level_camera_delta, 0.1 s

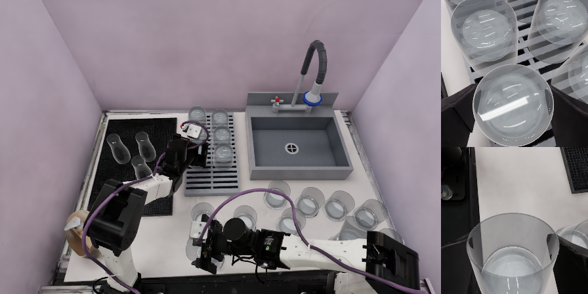R -61 807 202, -89 44 10, 9 -4 100, 77. L -80 834 570, 33 35 88, 94 -1 -35, 70. Camera 934, 1 82 57, 100 -1 0

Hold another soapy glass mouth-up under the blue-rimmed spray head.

R500500500500500500459 L500503499498500500515
